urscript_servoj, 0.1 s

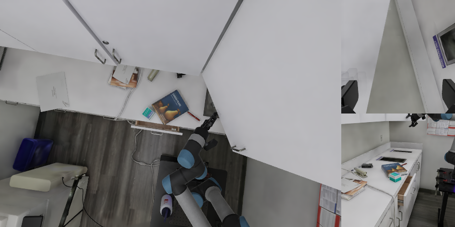R joints -321 -78 -98 -61 35 141, 570 29 466, 76 -43 -48, -41 24 -88, 85. Camera 479 235 1349, 9 1 -100, 13 -99 0
servoj([-5.6062, -1.3536, -1.7034, -1.0587, 0.6190, 2.4529])
rq_move(0)

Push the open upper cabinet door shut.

servoj([-5.6545, -1.3690, -1.7023, -0.9914, 0.6604, 2.3731])
